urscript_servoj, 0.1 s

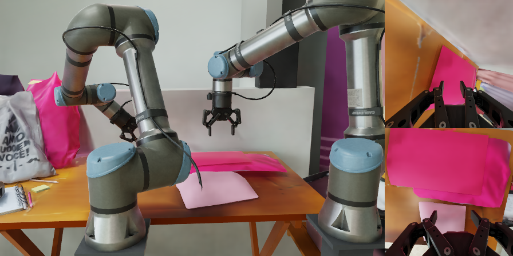R joints -44 -97 -107 -65 91 40, 450 -27 170, 2 0 -100, 10 -100 0, 88. L joints -61 -117 -98 -69 47 13, 648 297 119, 19 -69 -70, 29 -64 71, 46. Camera -734 139 447, 98 -4 -20, -4 -100 -1
servoj([-0.7609, -1.7003, -1.8747, -1.1324, 1.5803, 0.7062]) # right
rq_move(0) # right
servoj([-1.0731, -2.0484, -1.7046, -1.2077, 0.8262, 0.2226]) # left
rq_move(122) # left

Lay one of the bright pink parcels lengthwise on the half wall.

servoj([-0.7312, -1.8375, -1.8162, -1.0897, 1.6123, 0.7237]) # right
servoj([-1.0739, -2.1525, -1.6664, -1.1590, 0.8104, 0.2158]) # left
rq_move(124) # left
